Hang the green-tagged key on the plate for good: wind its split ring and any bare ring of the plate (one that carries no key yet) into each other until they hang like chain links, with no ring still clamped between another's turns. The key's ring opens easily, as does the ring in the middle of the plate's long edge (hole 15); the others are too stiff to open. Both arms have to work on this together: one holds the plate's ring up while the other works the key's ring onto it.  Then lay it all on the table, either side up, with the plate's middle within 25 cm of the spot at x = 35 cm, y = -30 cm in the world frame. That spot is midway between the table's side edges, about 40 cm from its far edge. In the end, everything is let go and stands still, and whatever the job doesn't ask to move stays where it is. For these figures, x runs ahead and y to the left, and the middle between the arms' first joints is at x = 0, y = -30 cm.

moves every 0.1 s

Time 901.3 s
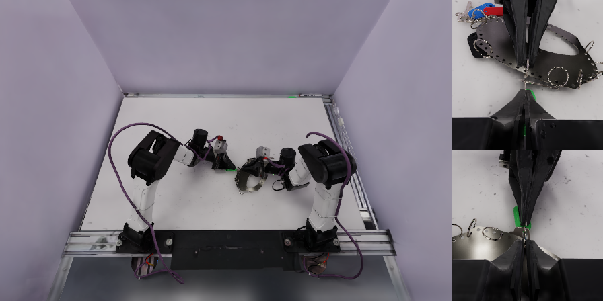C559 R517704349403513519519494598002 L514703354595521475476493403002

R495504488499495500499 L506492495502504497499
R495504488499495500499 L506492495502504497499
R495504488499495500499 L506492495502504497499
R495504488499495500499 L506492495502504497499
R495504488499495500499 L506492495502504497499
R495504488498495500499 L506492494502504497499
R495504488498495500499 L506492494502504497499
R495504488498495500499 L506492495502504497499
R495504488498495500499 L506492494502504497499
R495504488498495500499 L506492495502504497499
R495504488498495500499 L506492495502504497499
R495504488498495500499 L506492495502504497499
R495504488498495500499 L506492494502504497499
R495504488498495500499 L506492494502504497499
R495504488498495500499 L506492494502504497499
R495504488498495500499 L506492494502504497499
R495504488498495500499 L506492495502504497499
R495504488498495500499 L506492494502504497499
R495504488498495500499 L506492495502504497499
R495504488498495500499 L506492495502504497499
R495504488498495500499 L506492494502504497499
R495504488498495500499 L506492494502504497499
R495504488498495500499 L507491494502504497499
R495504488498495500499 L508489494502504497499
R495504488498495500499 L509488495502504497499
R495504488498495500499 L510486495502504497499
R495504488498495500499 L510487495502504497499
R495504488498495500499 L510487495502504497499
R495504488498495500499 L510486495503504497499
R495504488498495500499 L510486495503504497499
R495504488498495500499 L510487495503504497499
R495504488498495500499 L510487495503504497499
R495504488498495500499 L510487495503504497499
R495504488498495500499 L510487495503504497499
R495504488498495500499 L510487495503504497499
R495504488498495500499 L510487495503504497499
R495504488498495500499 L509487495503504497499
R495504488498495500499 L510486495503504497499
R495504488498495500499 L510486495503504497499
R495504488498495500499 L510487496503504497499
R495504488498495500499 L510488498503504497499
R495504488498495500499 L510489500503504497499
R495504488498495500499 L511490501503504497499
R495504488498495500499 L511489501503504497499
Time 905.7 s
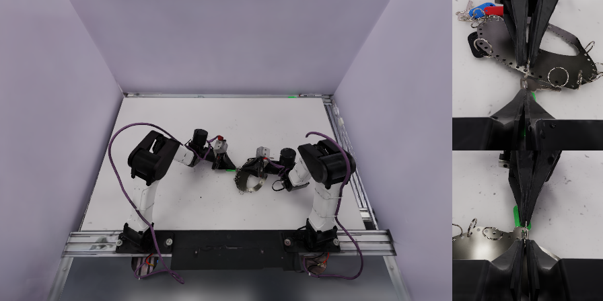C559 R517704349403513519519493598002 L514703354595521476477492403002

R495504488498495500499 L511489501503504497499
R495504488498495500499 L511489501503504497499
R495504488498495500499 L511489501503504496499
R495504488498495500499 L511489501503504496499
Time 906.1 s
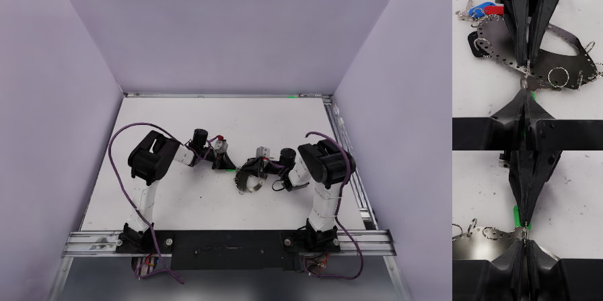C559 R517704349403513519518493598002 L514703354595521476477492403002

R495504488498495500499 L511489501503504496499
R495503488498495500499 L510489500503505496499
R495503488498495500499 L510489500504505496499
R495503489498495500499 L510489500504505496499
R495503488498495500499 L510489500504504497499
R495503488498495500499 L510489500504504497499
R495503488498495500499 L510489500504504497499
R495503488498495500499 L510489500504504496499
R495503488498495500499 L510490501504504496499
R495503488498495500499 L511490503504504497499
R495503488498495500499 L511491504504504496499
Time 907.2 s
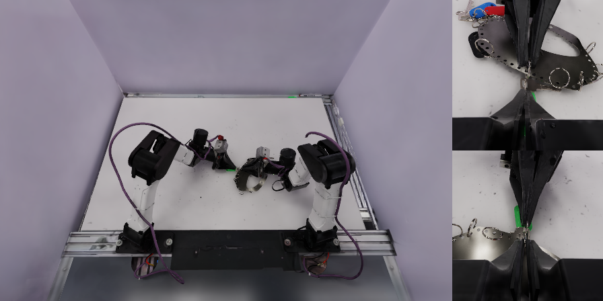C559 R517704349403513519519493598002 L514703354595521475477491403002

R495503488498495500499 L511492505504504496499
R495503488498495500499 L511491504504504496499
R495503487498495500499 L511491504504504496499
R495503487499495500499 L511491504505504497499
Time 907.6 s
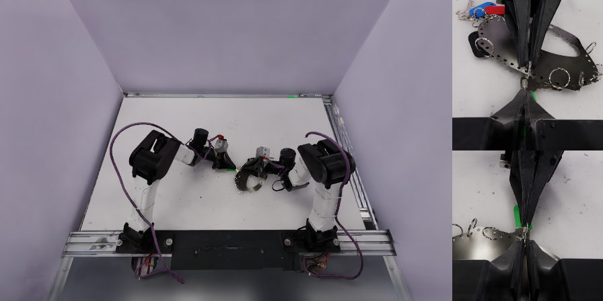C559 R517705349403513520519493598002 L514703354595520475476491403002

R495503487499495500499 L511491504505504497499
R495503487499494500499 L511490503505504497499
R495502486498494501499 L511490503505504496499
R494502486498494501499 L510490503505503496499
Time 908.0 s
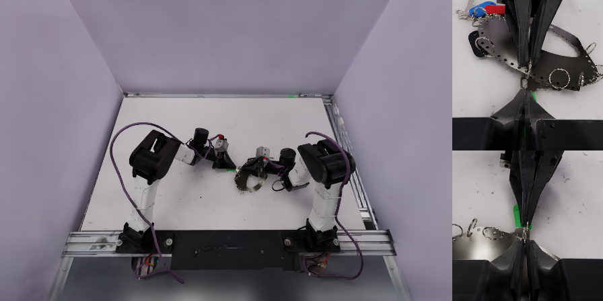C559 R517705349403513520520493598002 L514703355594521474476490403002

R494502486499494501499 L510490502505503496499
R494502486499494501499 L510490502505504496499
R495502486498494500499 L510490502505504496499
R495502486498494500499 L510490502505504496499
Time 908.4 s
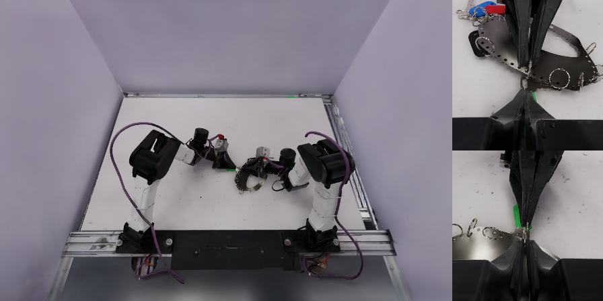C559 R517705349403513521520493598002 L514703355594521474476490403002

R494502486498494500499 L511490502505504496499
R495502486498494500499 L511490502505504496499
R494502486498494500499 L511491504505503496499
R493503486498494500499 L512492505505504496499
R492503486498494500499 L513492507505504496499
R492503486498494500499 L513493508505503496499
R492503486498493501499 L513493507505503497499
R491503485498493501499 L513493505506502497499
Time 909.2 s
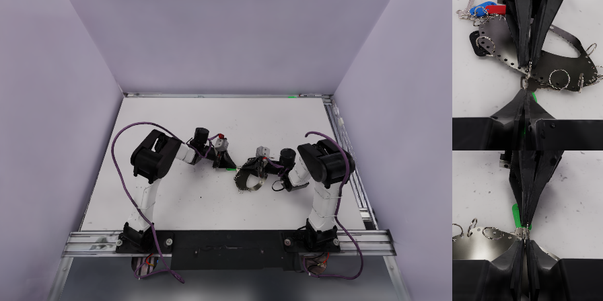C559 R517705350403513522521493597002 L515703355594520473475490404002

R491502484498492501499 L512492505506502497499
R491502484498492501499 L512492505506502497499
R491502484498492501499 L512492505506502497499
R491502484498492501499 L512492505506502497499
R491502484498492501499 L512492505506502497499
R491502484498492501499 L512492505506502497499
R491501484498492501499 L512492505506502497499
R491501484498492501499 L512492505506502497499
R491501484498492501499 L512492505506503497499
R491502484498492501499 L512492505506502497499
R491501484498492501499 L512492505506502497499
R491501484498492501499 L512492504506502497499
R491501484498492501499 L512492504506502497499
R491501484498492501499 L513492506506502497499
R491501484498492501499 L513492507506502497499
R491501484498492501499 L513493509506502497499
R491501484498492501499 L513493510506502497499
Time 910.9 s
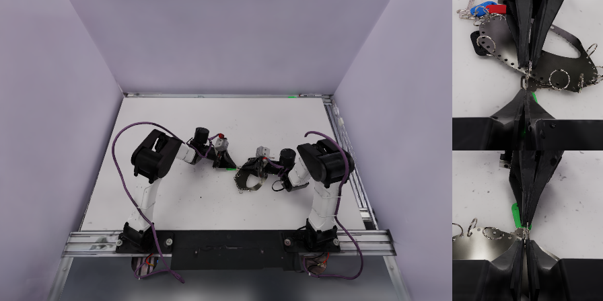C559 R517705350403513523522493597002 L515704356594519473475489404002

R491501483498492501499 L513492510506502497499
R491501483498492501499 L513492509506502498499
R491501482498491501499 L513492508506501498499
R491501482498491501499 L513493508507501498499
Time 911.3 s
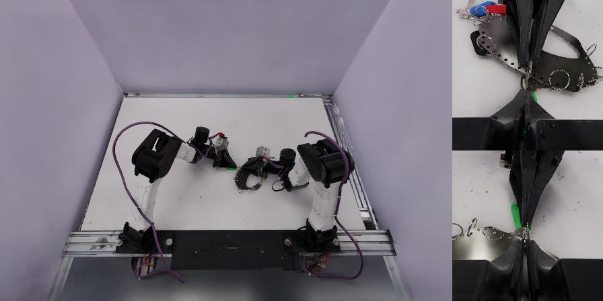C559 R518705351404513523522493597002 L515704356594519472474488404002

R490501482498491501499 L512493508507501497499
R490501482498491501499 L513492508507501497499
R490501482498491501499 L513493508507501497499
R490501482498491501499 L512492508507501497499
R490501482498491501499 L512492508507501497499
R490501482498491501499 L512493508508501498499
R491501482498491501499 L513493508508501498499
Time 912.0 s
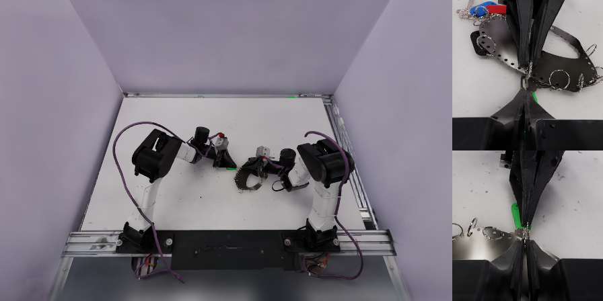C559 R518705351404513523522493597002 L515704356594519472474488404002

R490501482498491501499 L512492508507501498499
R490501482498491501499 L512492508507501497499
R492501487498491501499 L510494504508501497499
R494502492498491501499 L508496501508501497499
R496501495498491501499 L504498501508501497499
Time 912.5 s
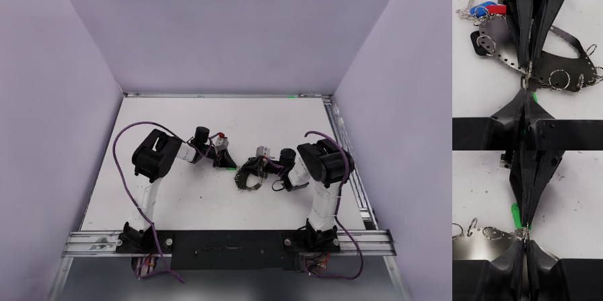C559 R518705351403513522522493597002 L515704356594519472474489404002

R497501497498491501499 L500500501507501497499
R498501496498492501499 L499501500507501498499
R499501495499493500499 L497501499506502498499
R501500494500494500499 L495501499504502499499
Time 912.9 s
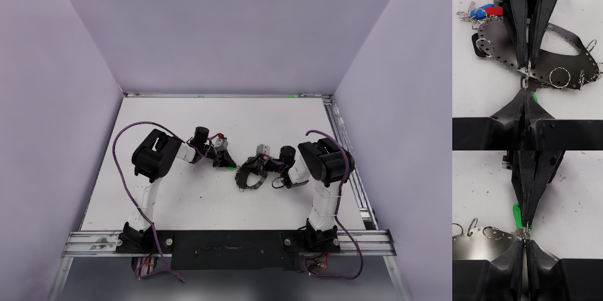C559 R518705351403513519518495598002 L515704357594519473473494404002

R501500494500495500499 L492500499503501499499
R501500494500496500499 L489499500
R501500494500496500499 L487499500
R501500495500497500499 L488499501
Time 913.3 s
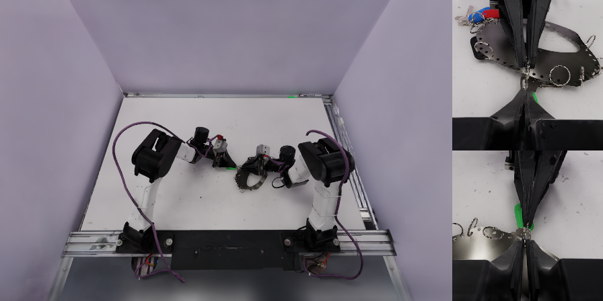C559 R518705351402513517517495598002 L515704356594518471471499404002

R501500495500497500499 L488499501497499501499
R501500495 L488499501496498502499
R501500496 L489499502496498502499
R501500496 L489499502495498502499
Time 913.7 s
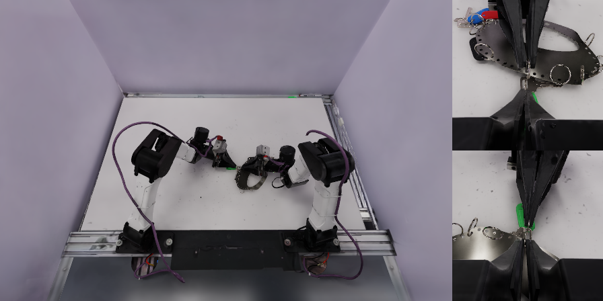C559 R517705350402513516515494599002 L514704356594518471470500405002

R501500497 L489499502495498502499
R502499499 L490499502495497502499
R502499501 L492500502496498502499
R502498502 L493501503497498502499
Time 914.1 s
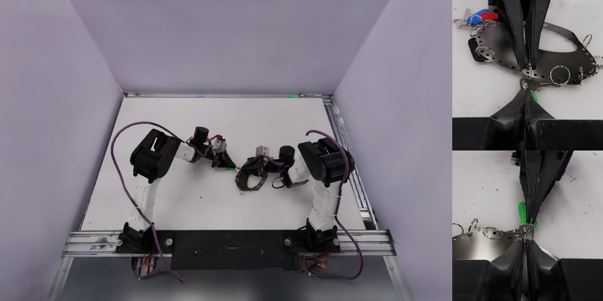C559 R517706349402513514513495599002 L513703355594518470470497405002

R502498502 L494502502498498502499
R502498502 L497501502
R502498502
R501498502
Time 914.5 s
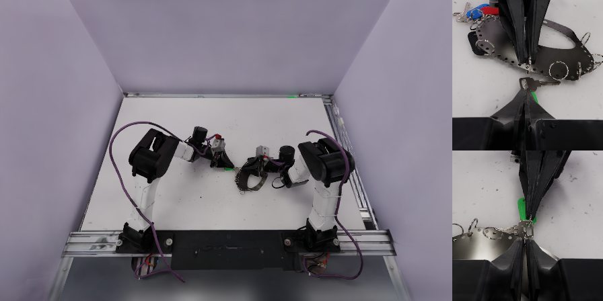C559 R517706349402513514513495599002 L512703355594519470471495404002

R501499501 L501501502
hold
hold
hold
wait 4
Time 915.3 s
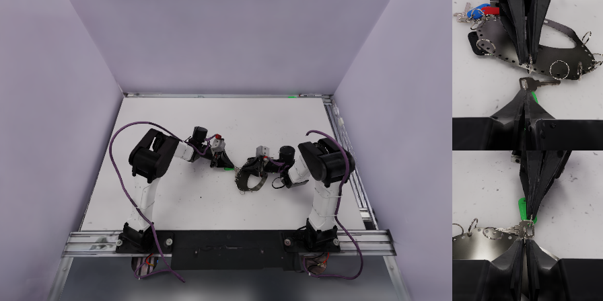C559 R517706349402513514513495599002 L512703355594519471471495404002

hold
hold
hold
hold
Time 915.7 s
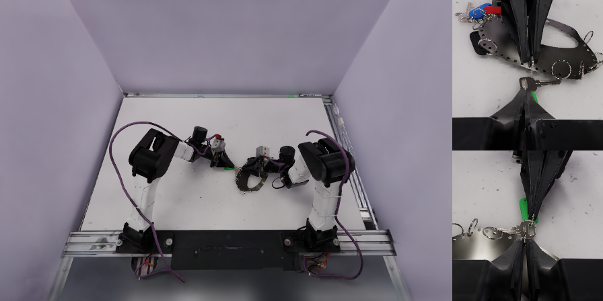C559 R517706349402513514513495599002 L512703356594519471471496404002

hold
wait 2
R500494501 L500497499
R501489501 L500494499
R501485500 L500495499501499501499
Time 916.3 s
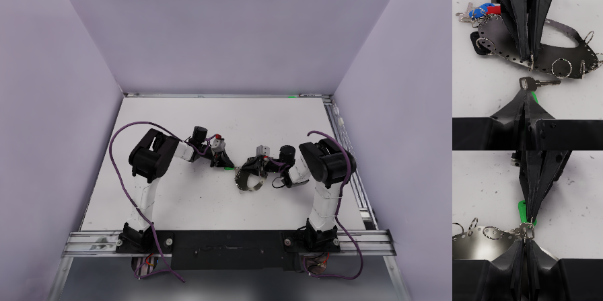C559 R517704349402512514514493599002 L512703356594519472472496404002

R502484499 L500495499503497503499
R503486498497500500499 L500497498504496505499
R504489497495500499499 L499500496504496506499
R506492496495500500499 L498504494503495507499
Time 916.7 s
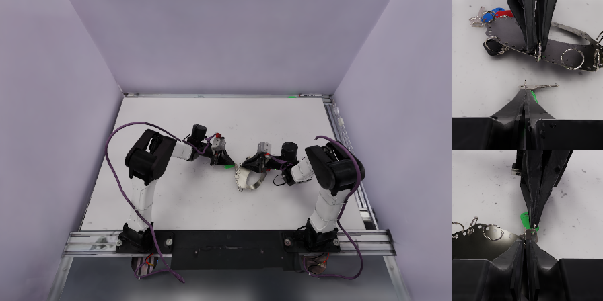C559 R518698350402512515514491599002 L512701358595523477476502403002

R507493495494500502499 L498507493503495508499
R508494495495500503499 L499508491503496508499
R508494494495499504499 L500506492503496508499
R507490495497499504499 L500506492502498506499
